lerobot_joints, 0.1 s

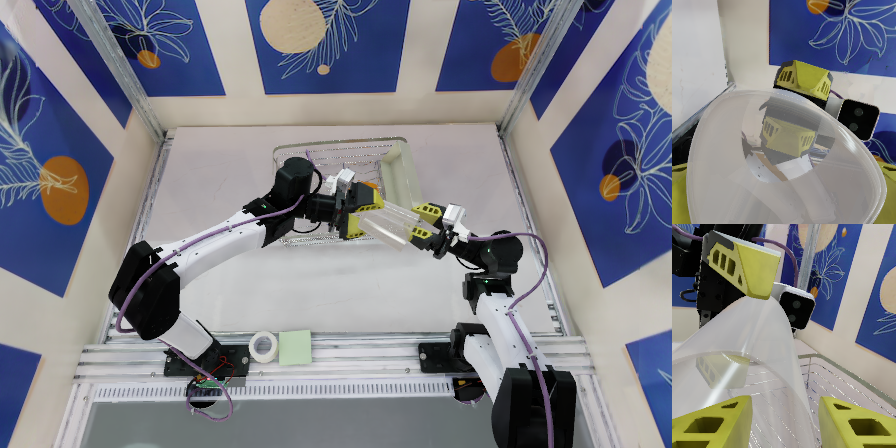R joints -4 47 15 50 -65 6, 231 -169 274, 47 87 12, 85 -49 18, 32. L joints -43 90 65 9 51 -79, 236 -90 279, -8 -98 -18, 5 -19 98, 78. Camera -171 -14 944, 50 1 -86, -1 -100 -1
{"right_j1.pos": -4.2, "right_j2.pos": 47.3, "right_j3.pos": 15.3, "right_j4.pos": 49.8, "right_j5.pos": -65.0, "right_j6.pos": 6.2, "right_grip.pos": 34, "left_j1.pos": -42.9, "left_j2.pos": 90.0, "left_j3.pos": 64.8, "left_j4.pos": 8.7, "left_j5.pos": 51.0, "left_j6.pos": -79.3, "left_grip.pos": 84}

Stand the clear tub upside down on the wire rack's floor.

{"right_j1.pos": -4.3, "right_j2.pos": 47.2, "right_j3.pos": 15.2, "right_j4.pos": 49.0, "right_j5.pos": -65.0, "right_j6.pos": 6.2, "right_grip.pos": 35, "left_j1.pos": -42.4, "left_j2.pos": 89.6, "left_j3.pos": 64.9, "left_j4.pos": 8.1, "left_j5.pos": 53.3, "left_j6.pos": -78.7, "left_grip.pos": 79}
